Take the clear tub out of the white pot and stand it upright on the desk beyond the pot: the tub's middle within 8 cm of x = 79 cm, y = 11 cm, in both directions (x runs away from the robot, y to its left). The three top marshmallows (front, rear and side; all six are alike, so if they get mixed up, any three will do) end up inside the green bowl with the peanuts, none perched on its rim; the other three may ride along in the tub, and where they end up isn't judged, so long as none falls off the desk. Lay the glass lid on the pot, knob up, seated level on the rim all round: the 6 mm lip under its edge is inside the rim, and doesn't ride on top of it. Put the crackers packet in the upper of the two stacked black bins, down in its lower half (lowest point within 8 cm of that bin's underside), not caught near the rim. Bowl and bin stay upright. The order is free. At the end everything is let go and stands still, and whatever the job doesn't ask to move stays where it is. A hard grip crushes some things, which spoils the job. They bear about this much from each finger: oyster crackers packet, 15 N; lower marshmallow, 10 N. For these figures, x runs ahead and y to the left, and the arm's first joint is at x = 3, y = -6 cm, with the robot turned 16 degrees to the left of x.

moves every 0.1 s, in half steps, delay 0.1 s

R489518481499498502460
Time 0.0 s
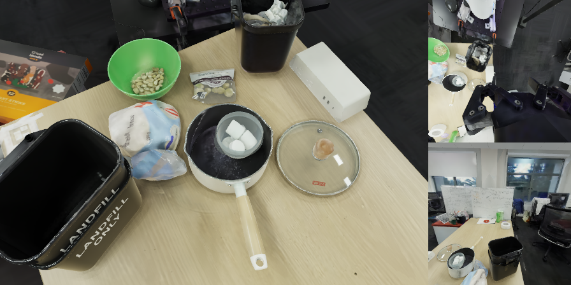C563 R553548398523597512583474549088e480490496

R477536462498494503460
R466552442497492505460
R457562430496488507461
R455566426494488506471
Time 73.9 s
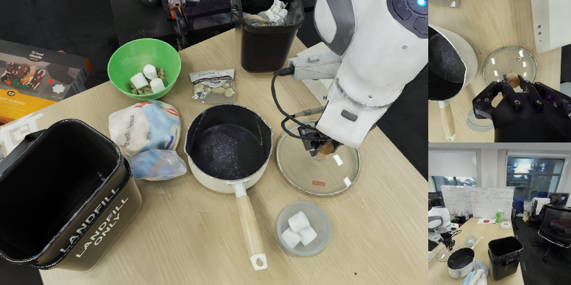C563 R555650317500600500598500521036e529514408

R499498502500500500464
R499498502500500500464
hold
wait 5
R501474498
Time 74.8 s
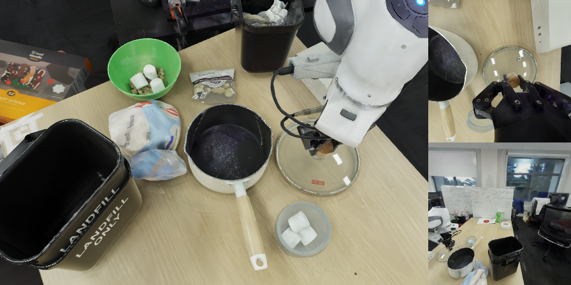C563 R555650317500600500598500521036e529514409

R501450498
R501416498
R500392500
R496370502
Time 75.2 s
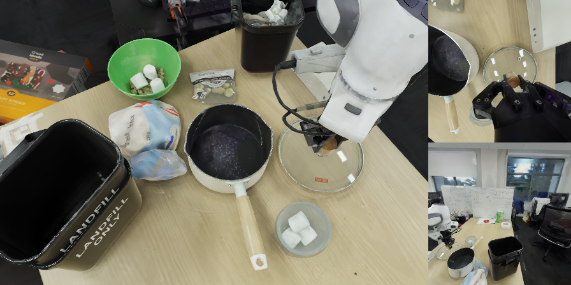C563 R556643317501600501598499521036e527511411

R492360505
R463390505
R436424507
R420460506498500506490
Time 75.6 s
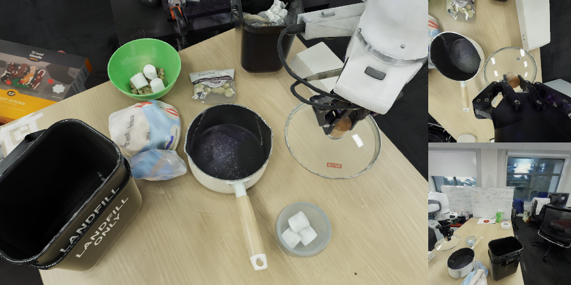C563 R554624316502600501598498521036e523503417

R409486505
R404498502
R406500499
R403498495
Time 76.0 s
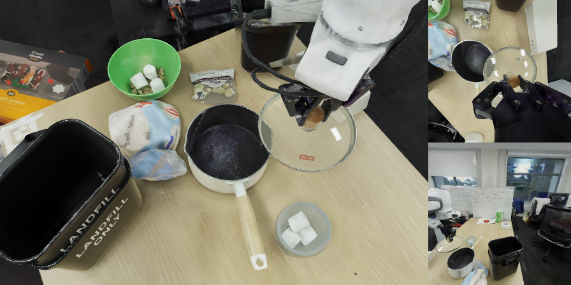C563 R540621318501600502598498520036e518499420

R404496493
R407496493495498504490
R407496490493498503490
R412496489493498503490
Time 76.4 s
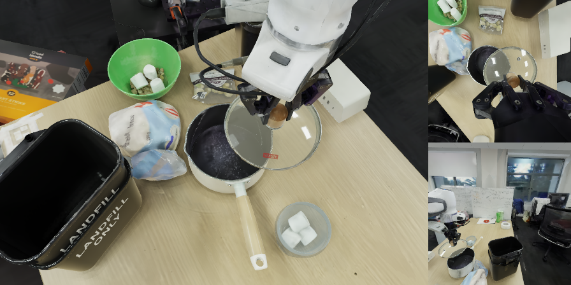C563 R526621318501600503598498520036e514497420

R421496490493498503490
R443496489493498503490
R456504486493498503490
R468512487493498503490
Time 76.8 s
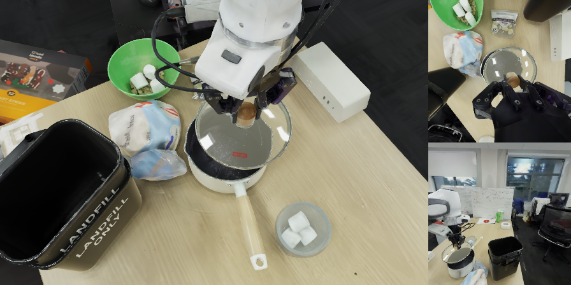C563 R514621319501600503598498521036e510496421

R471516486493498503490
R475516484493500503490
R483518482493500503490
R490520479493500503490
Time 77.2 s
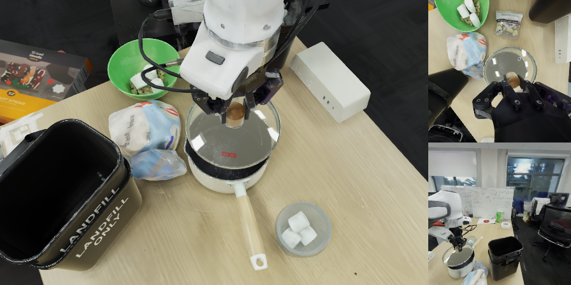C563 R510623320501600502598498521036e509496421

R494522480
R497526479
R498528477
R499524476
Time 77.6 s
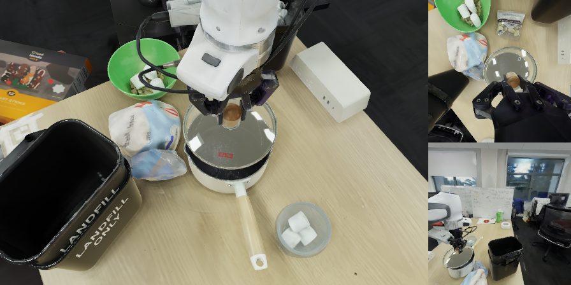C563 R509625320501600502598499521036e509496420

R500518474
R502512475
R502510475
R502508475
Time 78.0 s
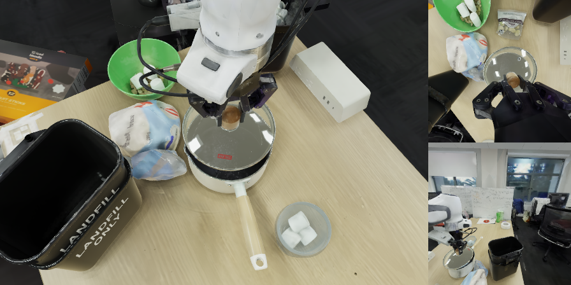C563 R509626320500600502598499521036e509497419

R502508475
R502508478
R502506482
R501502487
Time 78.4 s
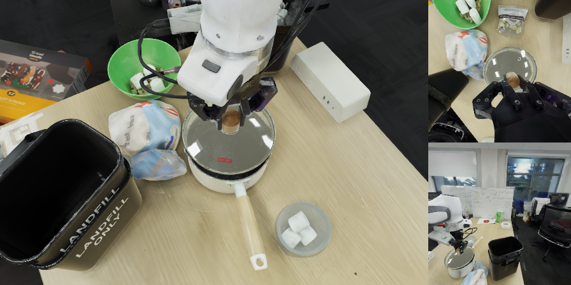C563 R509627318500600500598500521036e509497419

R499500490
R500498493
hold
hold
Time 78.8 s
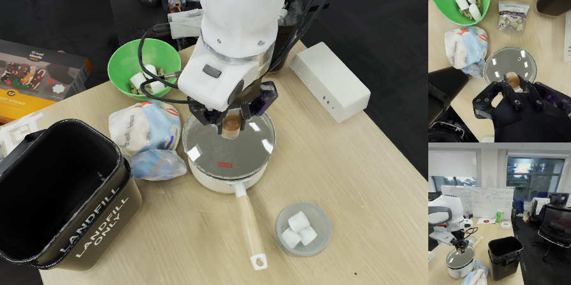C563 R509627317500600499598500521036e510498418

R502500504
R501500506
R500500504
R500500504
R500500504
R500500504
R500500504
R500500504
R500500504
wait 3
R501506503
R500512504
R500514504
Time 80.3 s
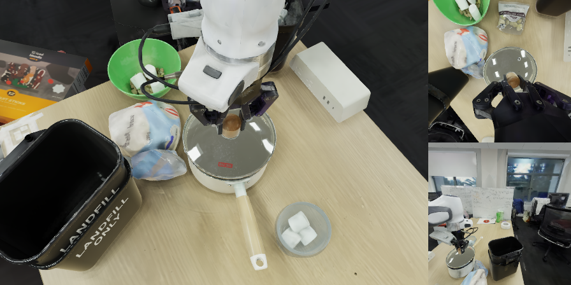C563 R509628317500600500598500521036e510498417

R501518503
R502520501
R501516498
R499516497
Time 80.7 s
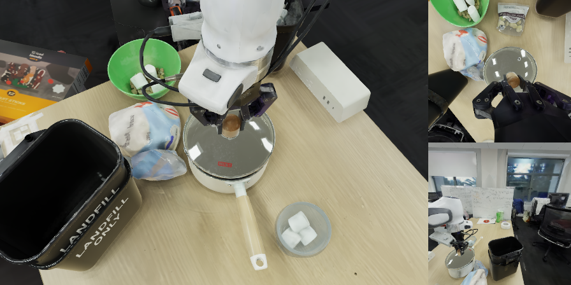C563 R509630318500600501598500521036e510499417

R499518494
R499516494
R499516494
R499516494
R499516494
R500514496
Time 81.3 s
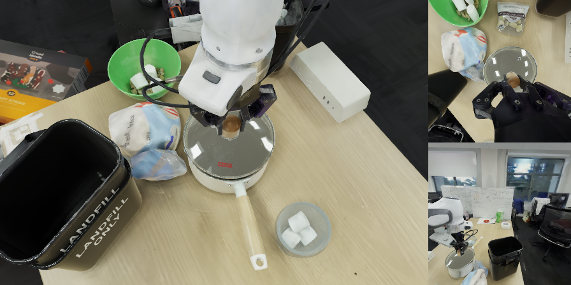C563 R509630318500600501598500521036e510499416

R500512500
R501510503
R501506503
R501504503
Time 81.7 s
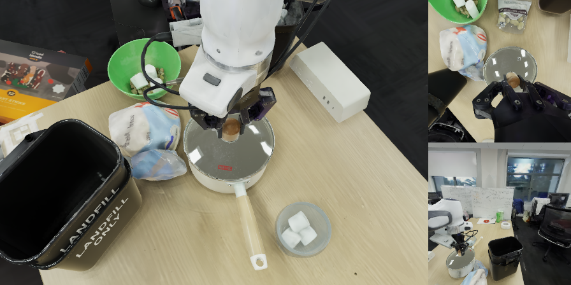C563 R509632317500600499598500521036e510500416

R501504503
R501504503502500501519
R501504503502500501519
R501504503502500501519
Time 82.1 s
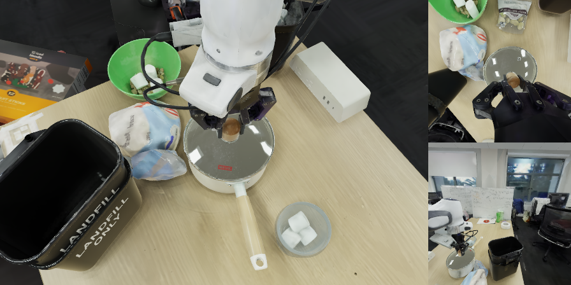C563 R509632317500600499598500521044e510500416

R500500500502500501511
R501494498
R499488497
R499488497
